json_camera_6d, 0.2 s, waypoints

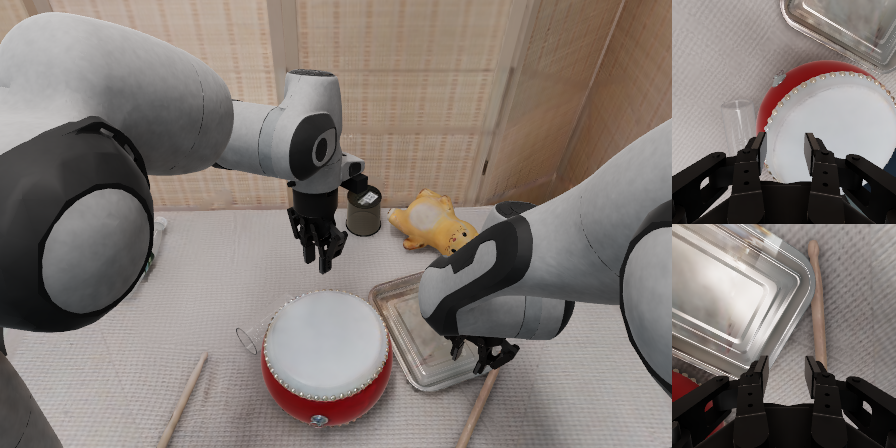R 234 236 803, -3 77 63, 75 44 -50, 34. L -34 63 825, 0 85 53, 68 39 -62, 34. Camera 834, -1 -72 -69
{"right": {"position": [0.234, 0.236, 0.803], "rotation": [0.660, -0.461, 0.593, 0.750, 0.438, -0.495], "gripper": 0.034}, "left": {"position": [-0.034, 0.063, 0.825], "rotation": [0.735, -0.361, 0.574, 0.678, 0.391, -0.622], "gripper": 0.034}}

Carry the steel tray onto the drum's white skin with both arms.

{"right": {"position": [0.232, 0.235, 0.803], "rotation": [0.743, -0.416, 0.525, 0.668, 0.518, -0.534], "gripper": 0.034}, "left": {"position": [0.002, 0.052, 0.850], "rotation": [0.788, -0.345, 0.510, 0.615, 0.405, -0.676], "gripper": 0.034}}
